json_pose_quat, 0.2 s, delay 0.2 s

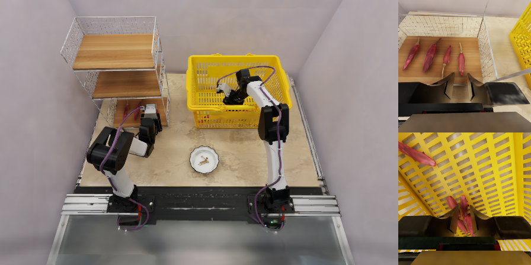R 496 -167 31, 15 42 -90, 94 -35 -1, 33. L 411 240 47, 95 5 -32, 6 -100 3, 33. Camera -162 17 957, 48 -1 -88, 0 -100 1
{"right": {"position": [0.496, -0.167, 0.031], "rotation": [0.134, -0.802, -0.552, -0.185], "gripper": 0.033}, "left": {"position": [0.411, 0.240, 0.047], "rotation": [0.006, -0.812, -0.033, -0.583], "gripper": 0.033}}

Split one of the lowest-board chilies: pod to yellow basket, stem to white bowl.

{"right": {"position": [0.496, -0.166, 0.031], "gripper": 0.034}, "left": {"position": [0.450, 0.240, 0.046], "rotation": [0.019, -0.794, -0.043, -0.606], "gripper": 0.034}}
